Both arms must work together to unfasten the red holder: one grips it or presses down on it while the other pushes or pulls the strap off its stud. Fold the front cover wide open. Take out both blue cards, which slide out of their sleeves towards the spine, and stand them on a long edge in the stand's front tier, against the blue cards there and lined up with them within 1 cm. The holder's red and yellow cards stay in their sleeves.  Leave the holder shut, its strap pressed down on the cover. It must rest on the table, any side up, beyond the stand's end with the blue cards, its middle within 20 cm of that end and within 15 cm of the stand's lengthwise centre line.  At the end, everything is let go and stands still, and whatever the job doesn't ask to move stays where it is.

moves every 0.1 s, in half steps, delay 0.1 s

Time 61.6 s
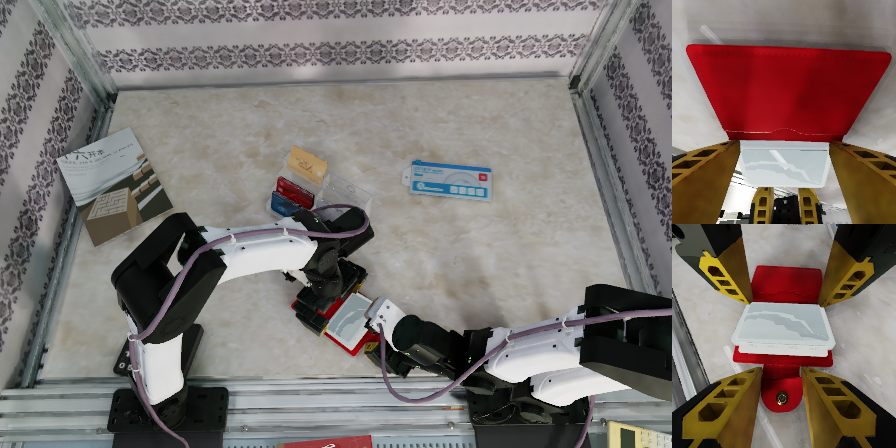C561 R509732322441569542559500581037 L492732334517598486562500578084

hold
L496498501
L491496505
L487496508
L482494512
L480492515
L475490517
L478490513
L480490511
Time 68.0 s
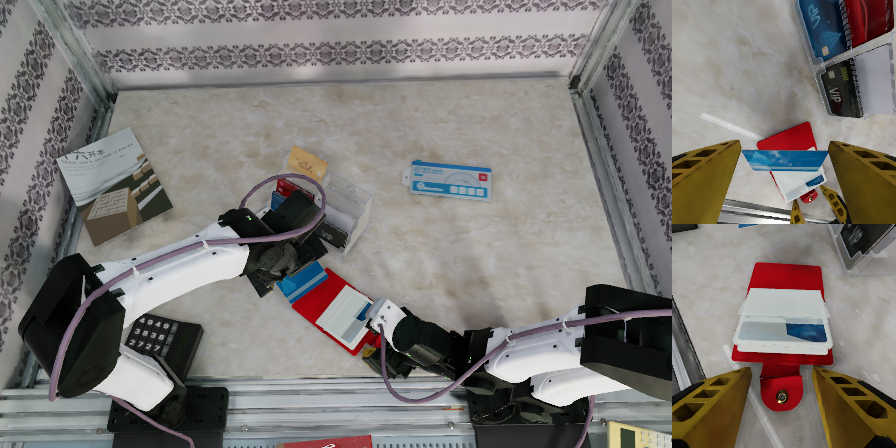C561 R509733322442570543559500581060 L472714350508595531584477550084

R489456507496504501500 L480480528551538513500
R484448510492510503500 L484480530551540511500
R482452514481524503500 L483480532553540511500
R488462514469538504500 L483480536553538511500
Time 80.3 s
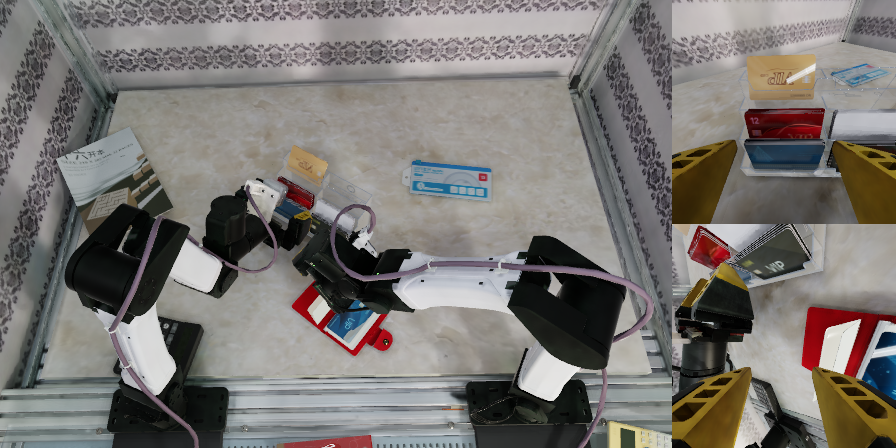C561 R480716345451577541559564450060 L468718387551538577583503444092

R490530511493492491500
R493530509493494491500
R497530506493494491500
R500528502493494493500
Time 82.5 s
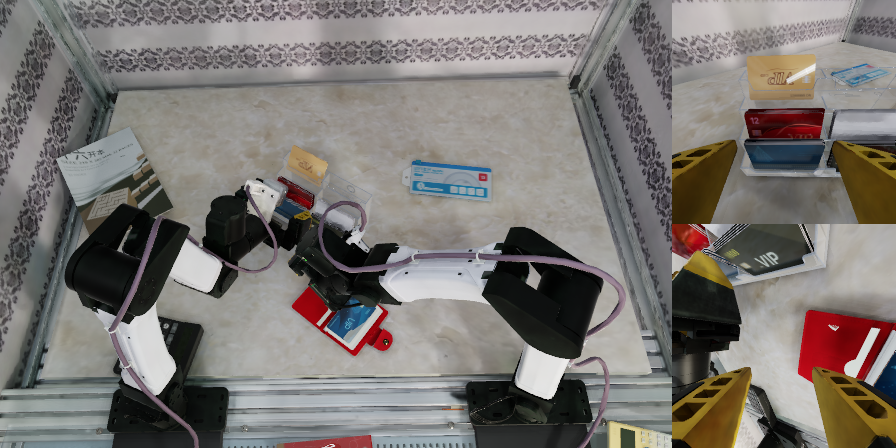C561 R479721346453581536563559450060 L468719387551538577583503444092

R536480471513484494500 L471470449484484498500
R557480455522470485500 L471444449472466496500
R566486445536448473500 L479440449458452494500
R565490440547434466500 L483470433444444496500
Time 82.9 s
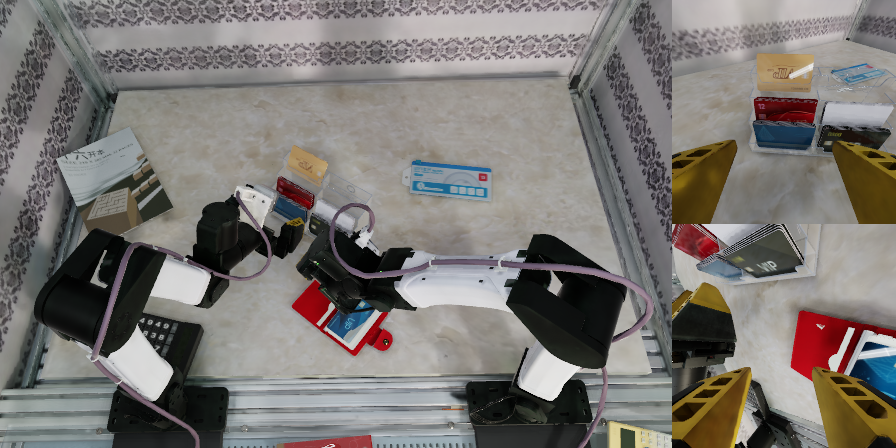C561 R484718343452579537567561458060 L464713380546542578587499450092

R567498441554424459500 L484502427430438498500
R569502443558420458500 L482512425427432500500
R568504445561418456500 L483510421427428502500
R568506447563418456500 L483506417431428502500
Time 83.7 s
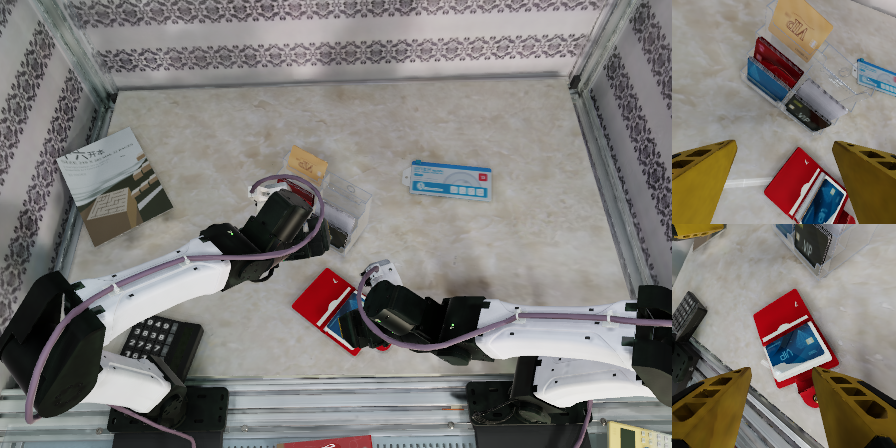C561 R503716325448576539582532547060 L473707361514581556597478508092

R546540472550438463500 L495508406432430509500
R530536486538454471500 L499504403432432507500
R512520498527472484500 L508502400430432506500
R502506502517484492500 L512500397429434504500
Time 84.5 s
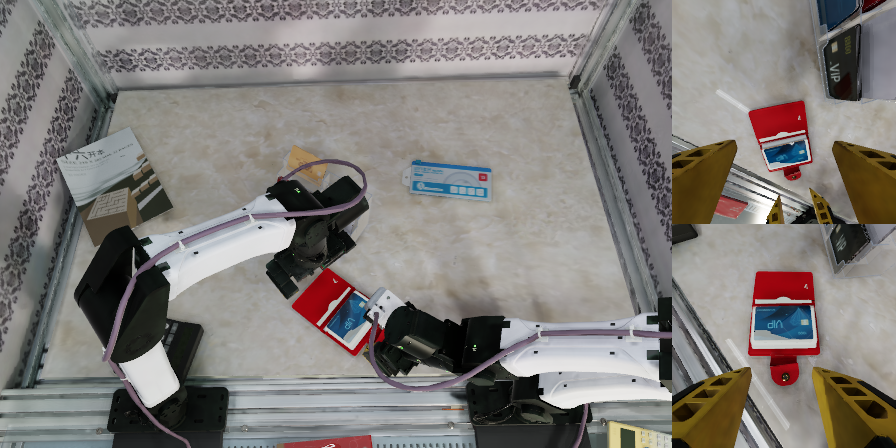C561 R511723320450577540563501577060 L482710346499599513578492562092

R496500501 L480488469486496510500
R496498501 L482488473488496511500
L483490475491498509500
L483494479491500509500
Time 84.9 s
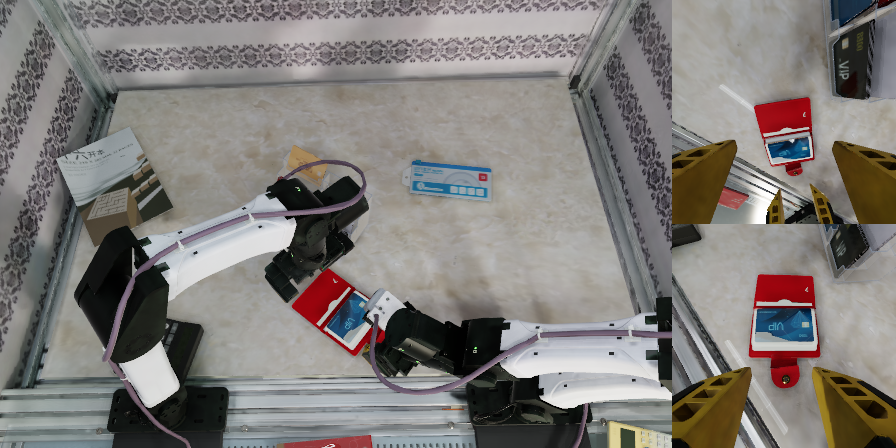C561 R510722320449575541563500578060 L481709344498600509575496566092

L484498484493500509500
L487498490495500505500
L493500495
L496502497
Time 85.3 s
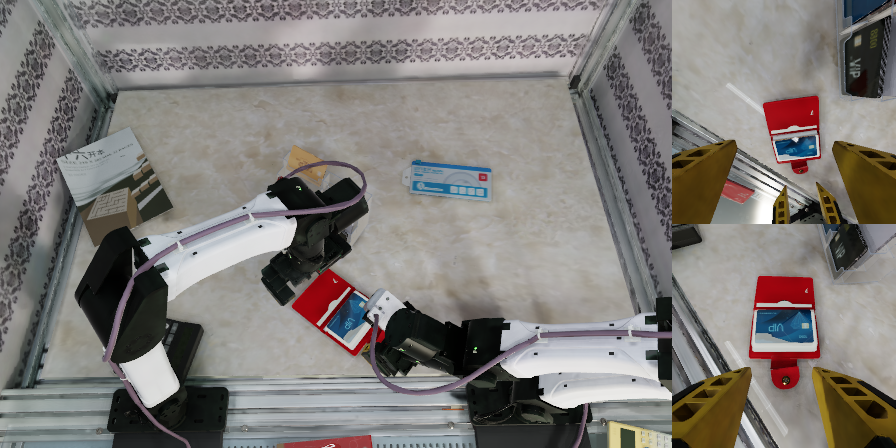C561 R510722320448575541563500578060 L480708341494600506575500566092

hold
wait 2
R500516500503500505500 L512510500497496495500
R500530502505500507500 L523520497491494491500
R499538504509500509500 L542538492486486484500
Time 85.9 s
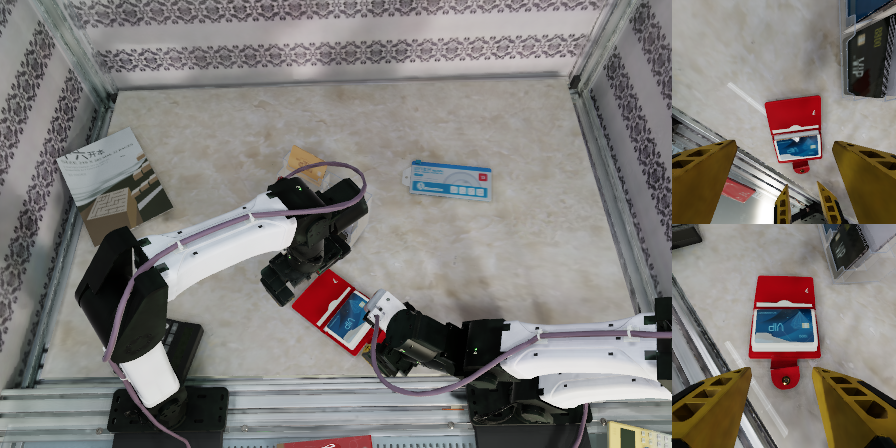C561 R511724320448575542563500578060 L480709341494600504575501566092

R491526509510502514500 L554548491483482479500
R481508509512500518500 L553546495485482478500
R474494511510500518500 L546546492487484478500
R474488511506500515500 L538542491489486478500
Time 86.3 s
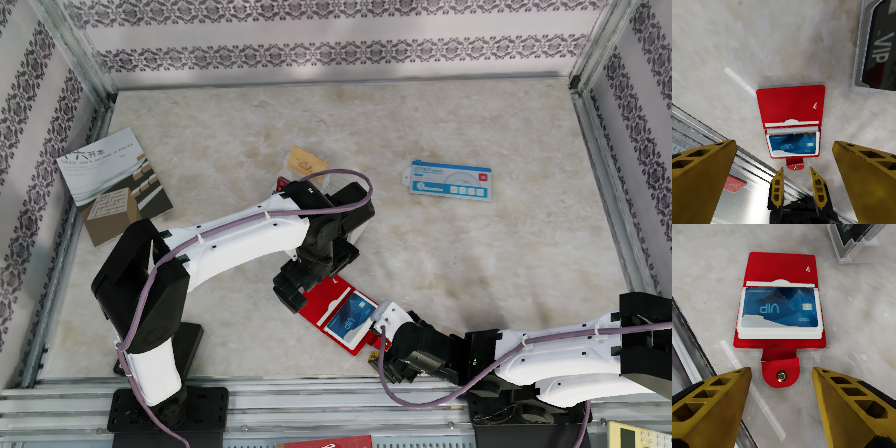C561 R513731320448573544563498578060 L485714339500600496570503571092

R479488509505500511500 L529540492491486481500
R487492508503500506500 L527536496490488482500
R491496507 L525532497492490485500
R493500505 L522528499494492487500
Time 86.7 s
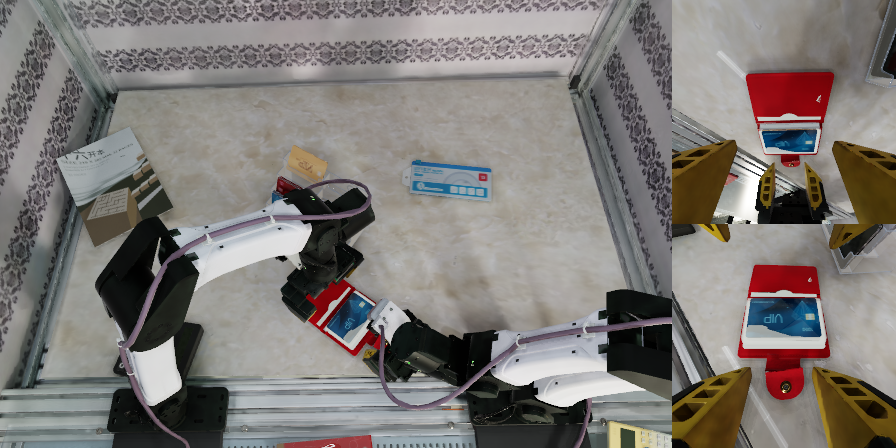C561 R510731320445570545563500578060 L488719337506599491567502574092

R495500505 L516524500495492489500
R495504507 L512518504497494492500
R493508507 L507516505499496494500
R495508507 L505514505
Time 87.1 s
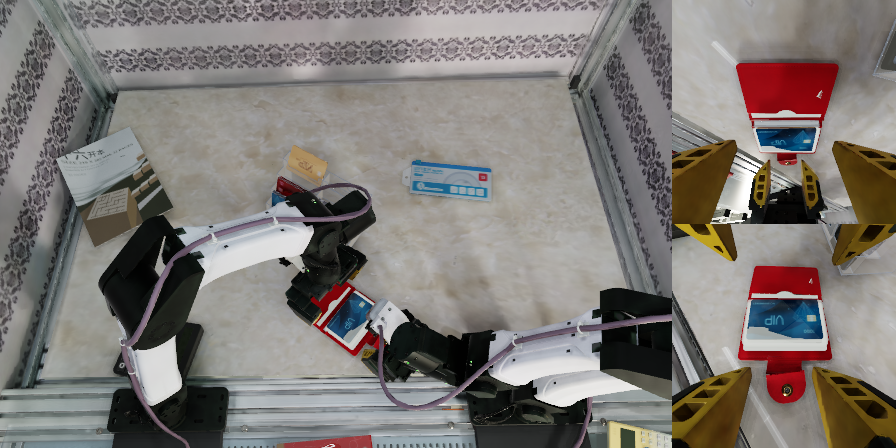C561 R509731320444570545562500578060 L490721336511599489565501576092

R495504507 L504514503
R493500509 L501514504
R493500507 L499514504
R497500506 L502510502
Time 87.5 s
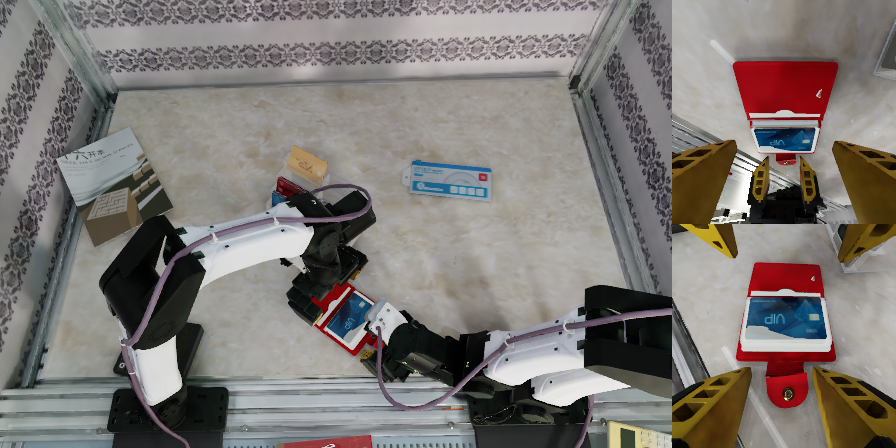C561 R509733320444570545562499578060 L491721336512599489565501576092

R497498506 L502506502
R497498506
R499498504
R499498504
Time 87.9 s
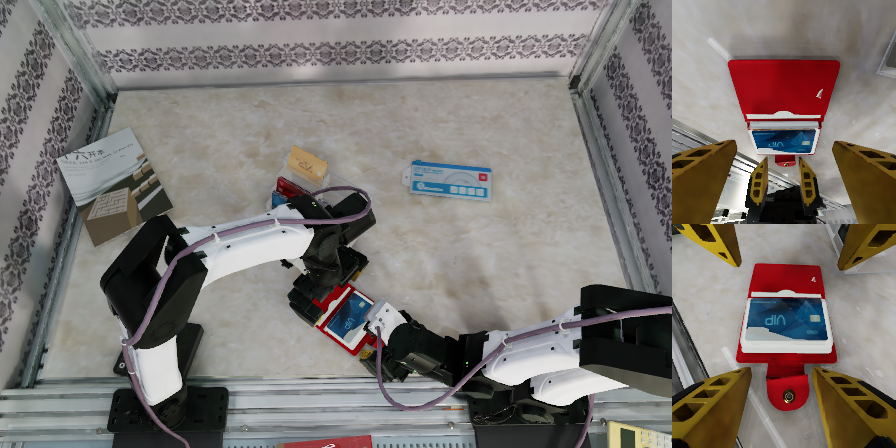C561 R509733321444569545562500578060 L491722336513599489565500576092

hold
hold
hold
hold
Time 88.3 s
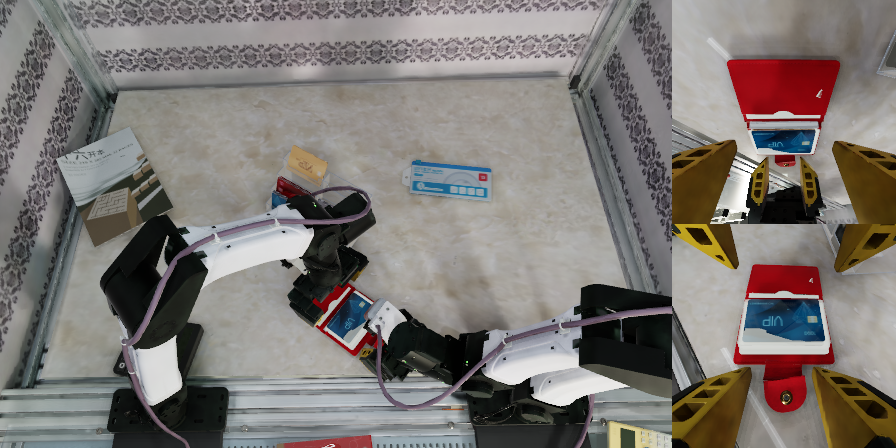C561 R509732321444569545563499578060 L491723336513599489565500576092

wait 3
R498500500500500502492
R498500500500500502492
R498500498500500502484
R500502498500500500484
R502504498498500500484
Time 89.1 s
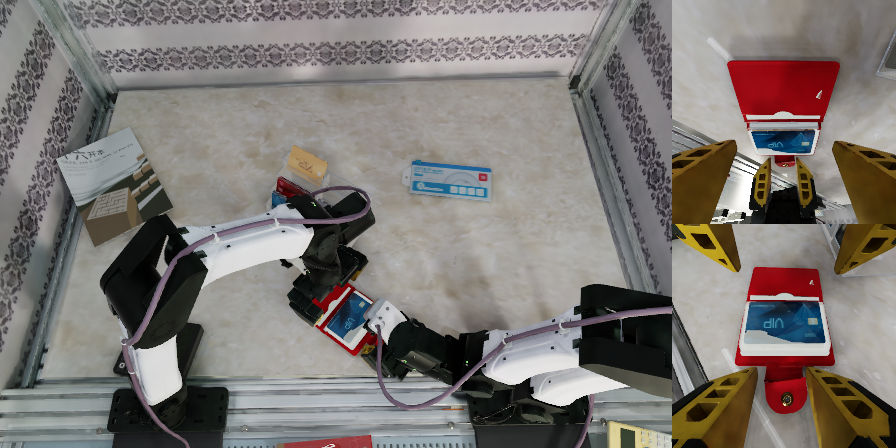C561 R508732321443569545562500578043 L491723337513599489564500577092

R502504498498500500486
R502504498498500500487
R502504498498500500492
R502504498498500498492
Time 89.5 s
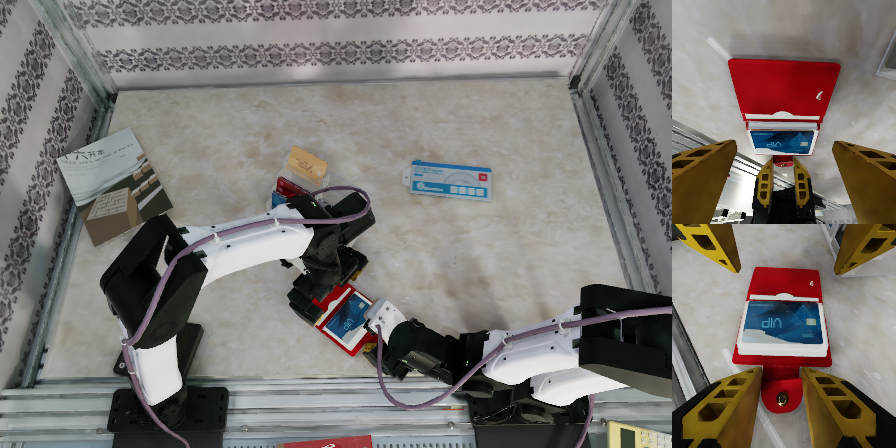C561 R508732321443569546562500578038 L491723337513599489564500577092

R502504498498500498492
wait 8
L496512499498500500495
L494522499498500500495
L494528499498500498494
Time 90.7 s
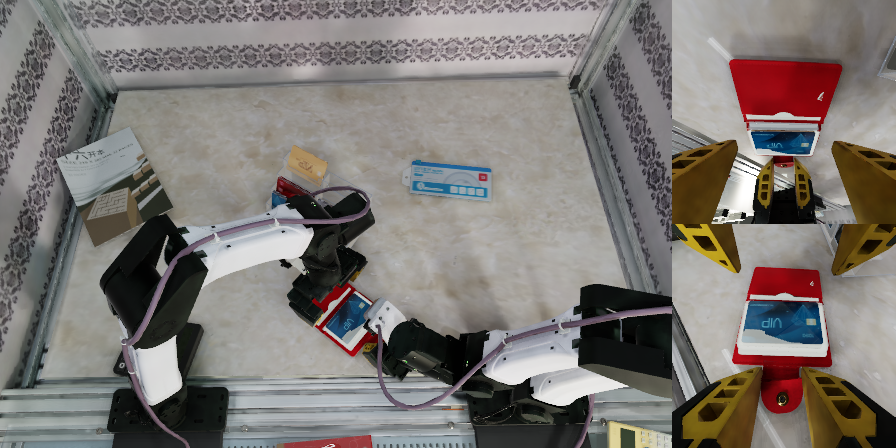C561 R508732321443568546562500578038 L490723336512599488564501577089

L504526503501500494495
L514520504501500492500
L519518507503502492500
L519516507503502492500
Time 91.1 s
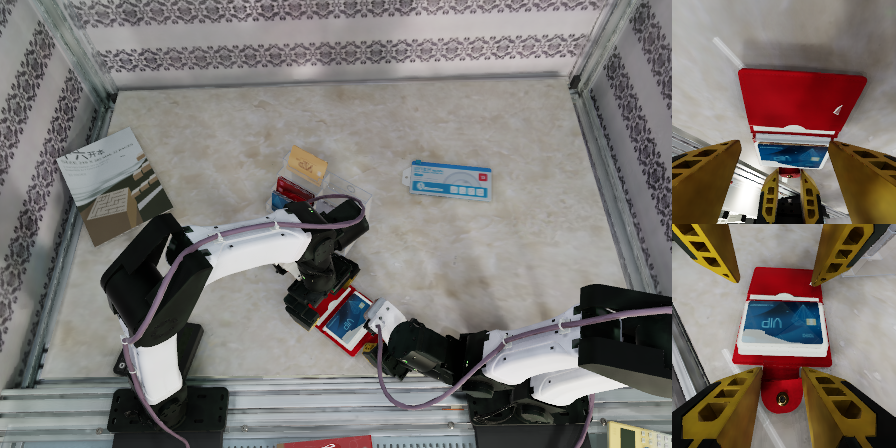C561 R508732321443568546562500578038 L488727335511598486563503577084

L518518504503502494507
L518516502503502494507
L518512502503502494500
L518508502503502494500
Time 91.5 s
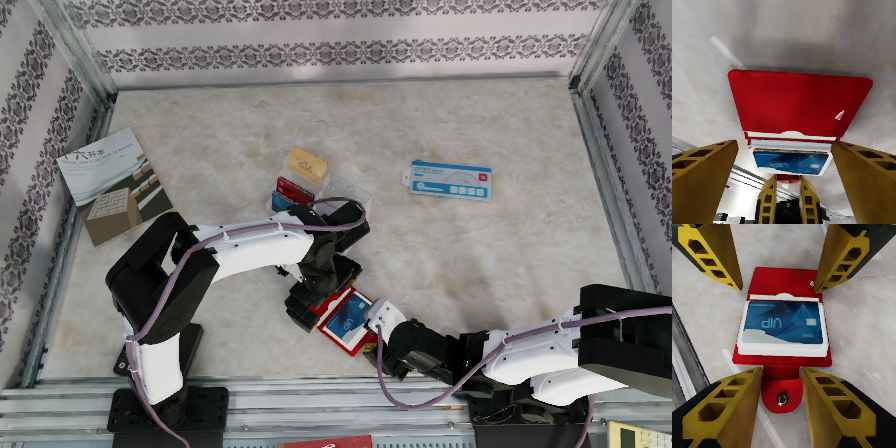C561 R508732321443568546562500578038 L488730335512598486563503577090

L516504504503500494500
L516502502
L514502502
L514502502
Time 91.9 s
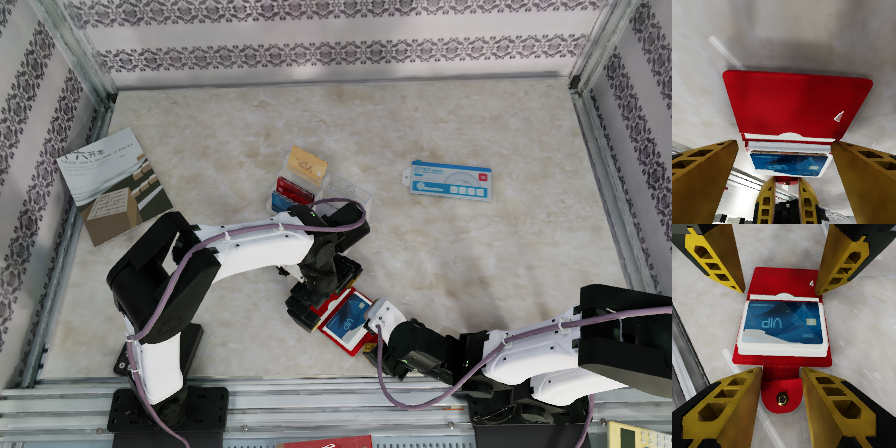C561 R508732321443568546562500578038 L489730336512598487563502577090

L510502501
L508502501
L504500499
hold
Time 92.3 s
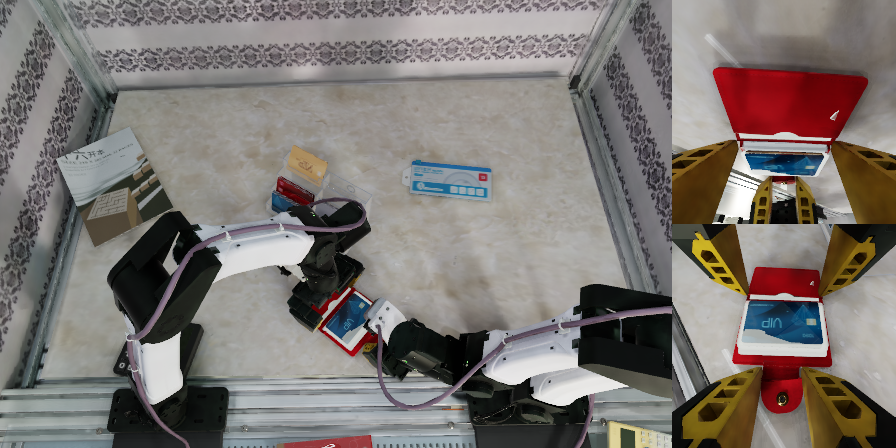C561 R508732321443568546562500578038 L490730336514598488563501578090

hold
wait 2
L505500495500504500500
L509500491
L512502488500506500500
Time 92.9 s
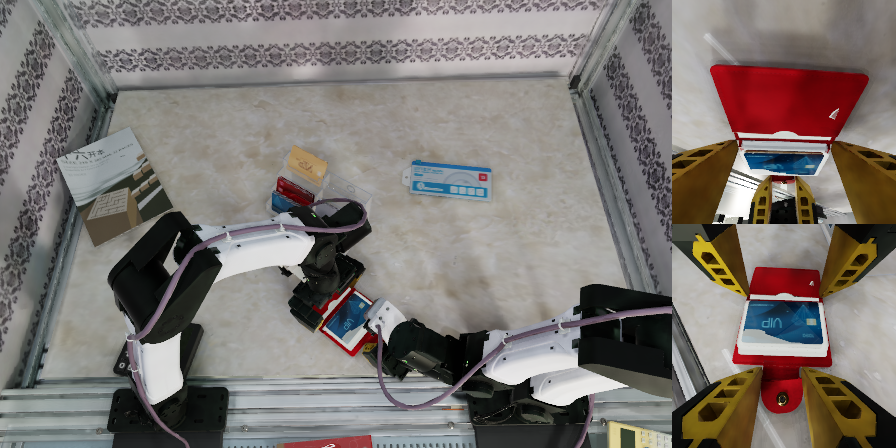C561 R508732321443569546562500578038 L491730336514598488563501577090

L514502488
L509500493
L506498499
L504498501
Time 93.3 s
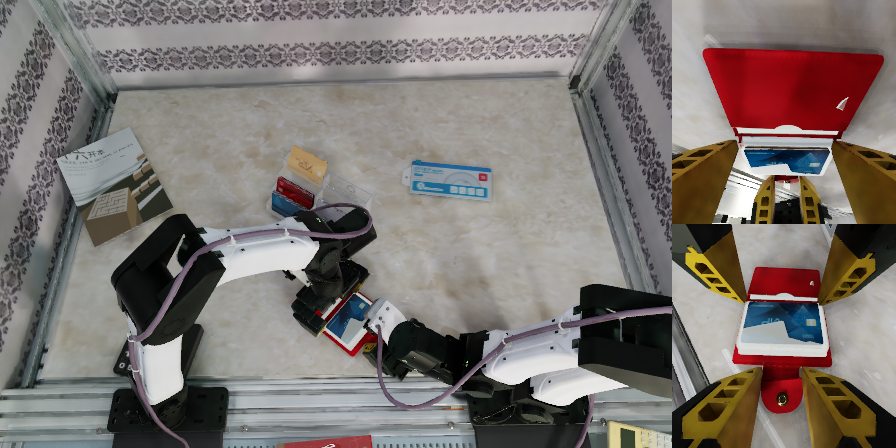C561 R508732321443569546562500578038 L492731334514598487565501576090

L504498503
L504498503
L504498503
L504498503
L504498503
L504496503
L504496503
L502496502
L502496502
L502496502
L502496502
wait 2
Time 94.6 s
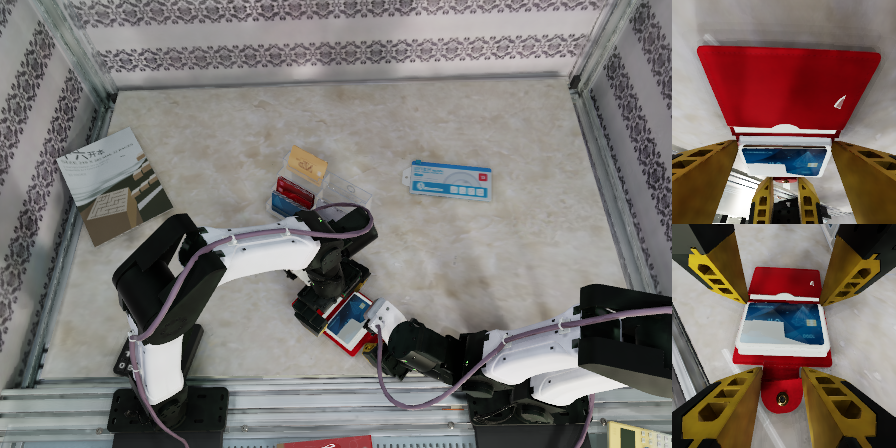C561 R508732321443569545562500578038 L493731334514598488565500576090

hold
hold
L496502497
L496502497
L496502497
L496502497
L496502497
L496502497
L496502497
L496502497
L496502497
L496502499
L496502497
L496502497
L496502497
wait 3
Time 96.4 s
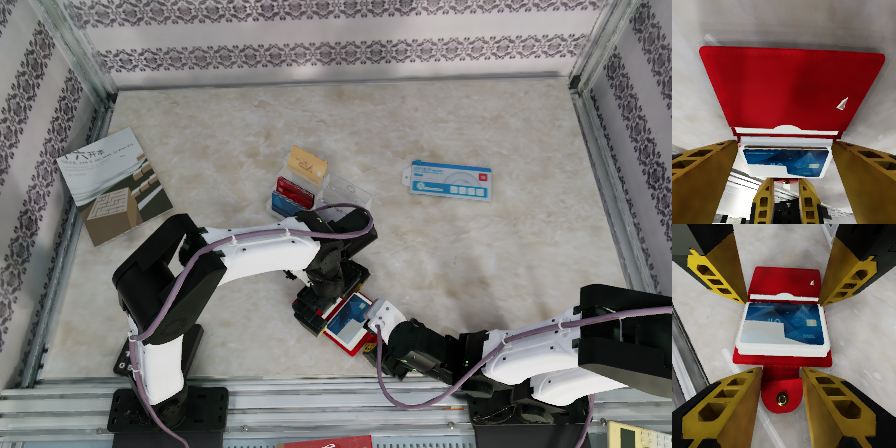C561 R508732321443569545562500578038 L492731334514598487565501576090

hold
L500500502500500500495
L502500502500500500495
L502500502500500500494
L498500500500500500494
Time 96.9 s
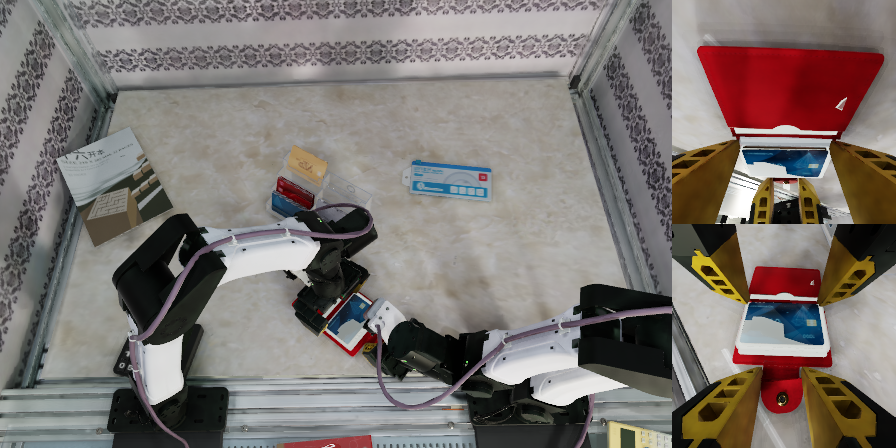C561 R508732321443569545562500578037 L492731334514598488565500576086

L498500500500500500494
L498500500500500502494
L498500500500500502495
L498500500500500500507
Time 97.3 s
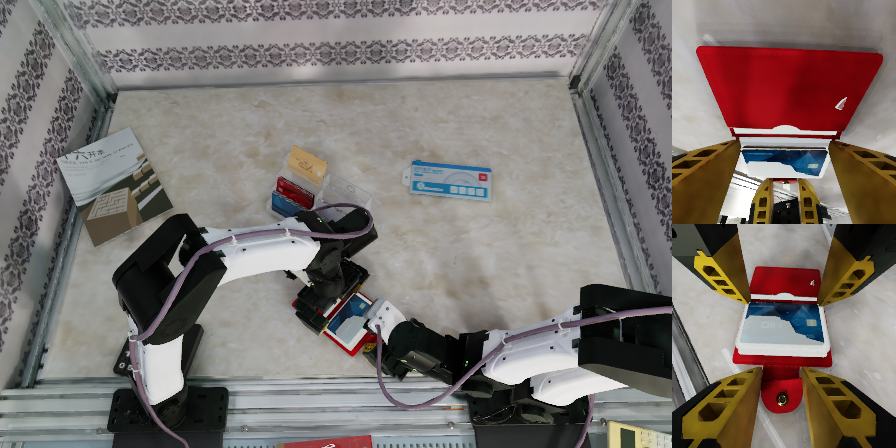C561 R508732321443569545562500578037 L492731334514598488565500576084

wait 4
L495498503
L491496507
L487496508
L485494508
L482494512
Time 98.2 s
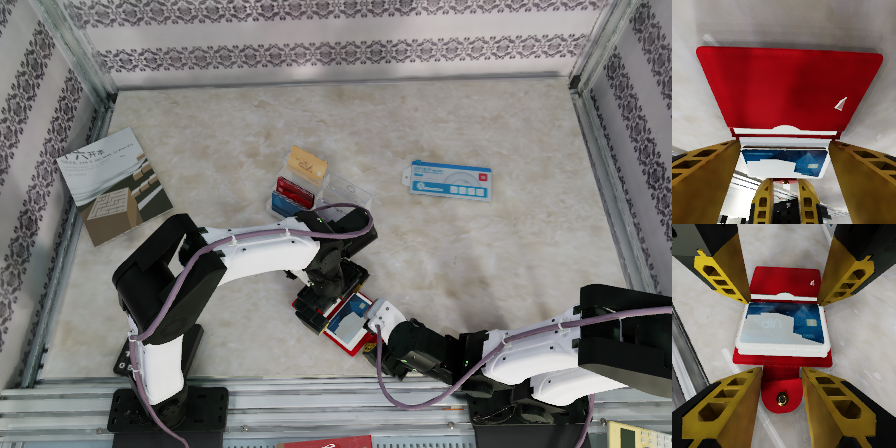C561 R508732321443569545562500578037 L492731334514598488565500576084

L480492513
L482492510
L487492506
L492492503
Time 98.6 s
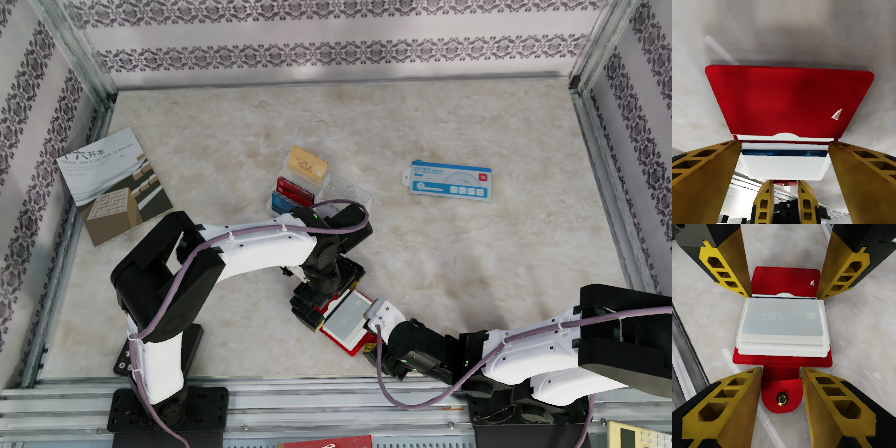C561 R508732321443569545562500578037 L490731336514598487565501576084

L494492501
L494492501
L494492501
L494492499
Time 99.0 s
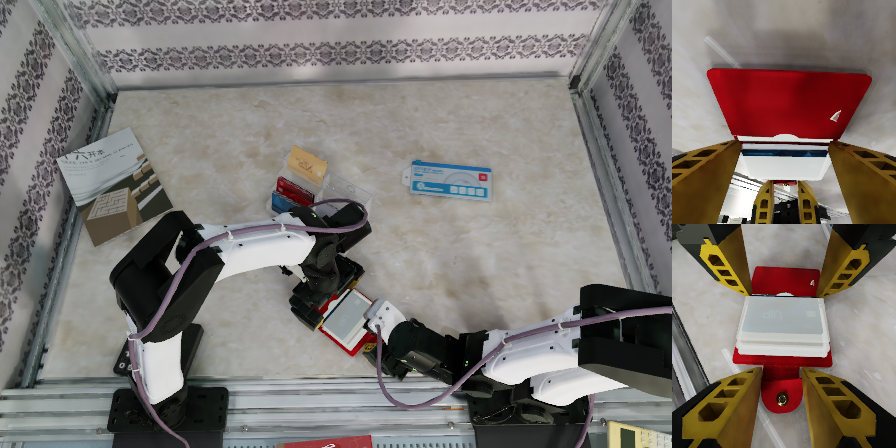C561 R508732321443569545562500578037 L490731336514598487565500576084

L496496499
L498498498
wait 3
L489496505
L480492513
L473490518
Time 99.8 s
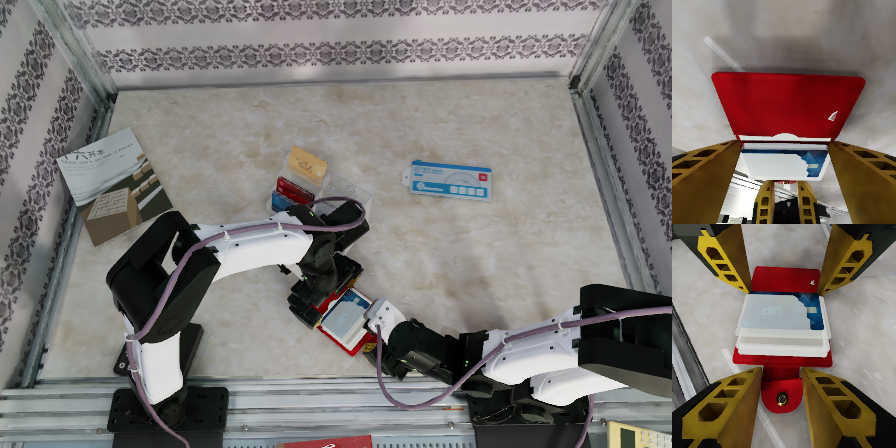C561 R508732321443569545562500578037 L490730337515598488565500576084

L471488520500498502500
L466488526
L461488531
L466492528
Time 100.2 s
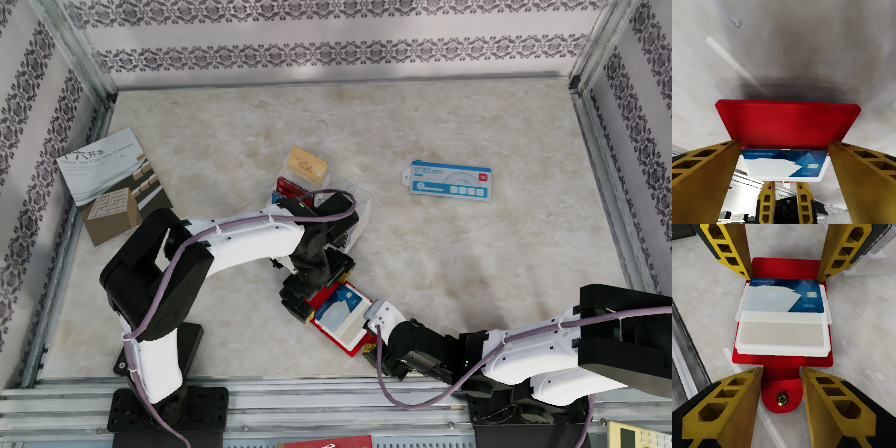C561 R508732321443569545562501578037 L485729340515598486565501576084

L470492526
L474492525
L472492526
L477492521
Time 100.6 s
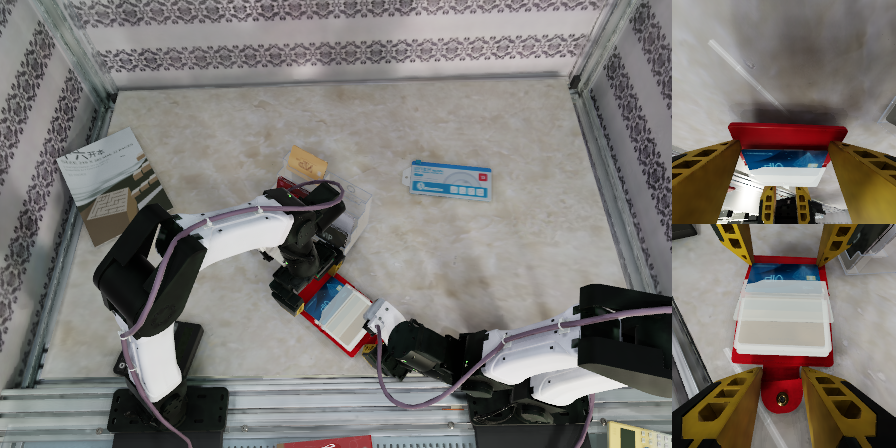C561 R508732321443569544562501579037 L481728343515598486564501576084

L481492520505500505500
R501498504 L485490518507502507500
R502498502 L488490525511500508500
L491488535517498508500
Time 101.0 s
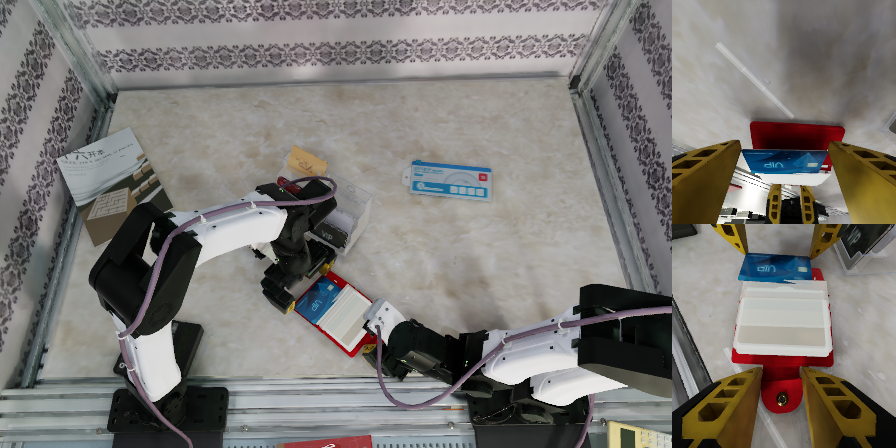C561 R508732321443569544562501579037 L477728343512598483565505576084

R501498504 L494486542519498507500
L498486544520498505500
L504488541518498502500
L508488542518496501500
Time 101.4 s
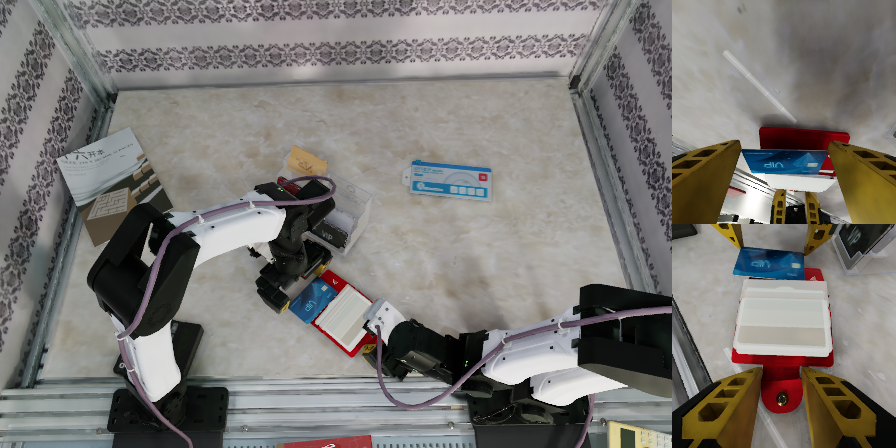C561 R508732321443569544562501579037 L474727343507599485566507575084

L513488540516496498500
L515488540517496496500
L515488538517496496500
L517488539517496496500
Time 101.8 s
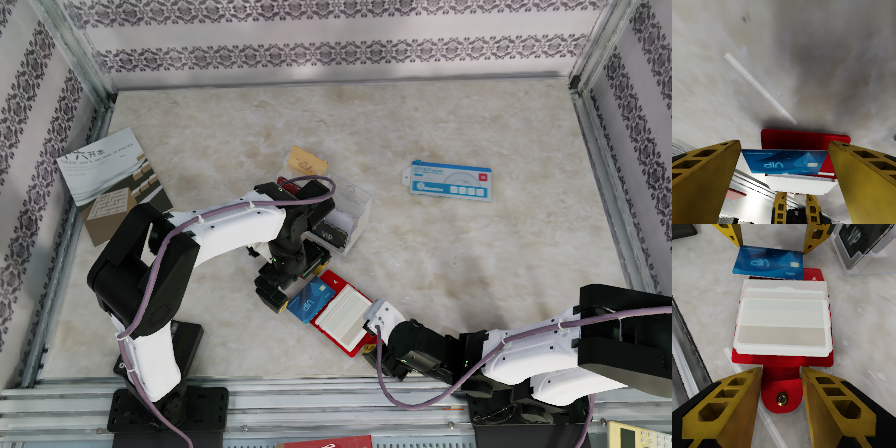C561 R508732321443569544562501579037 L474728343506599485566508575084

L515488534515496496500
L512492528511496495500
L509498519507496495500
L507500511505498497500
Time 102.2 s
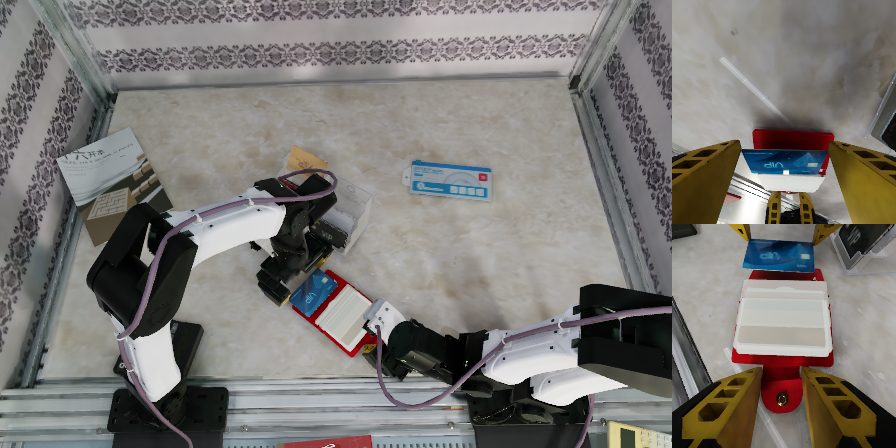C561 R508732321443569544562501579037 L475726346506599490566503575084

L507500507
L504500503
hold
hold
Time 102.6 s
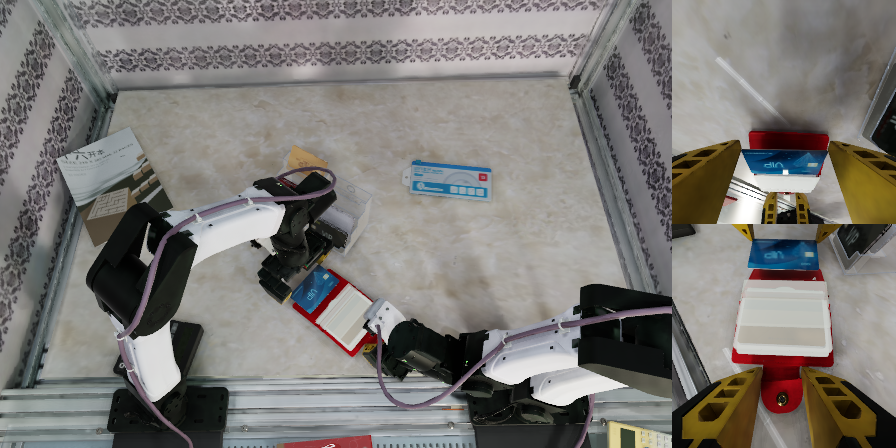C561 R508732321443569545562500578037 L475726348507599492565501576084

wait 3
L500494498506506501500
L500486500512510502500
L496472501524520503500
L490466501533528507500
L484468498537536511500
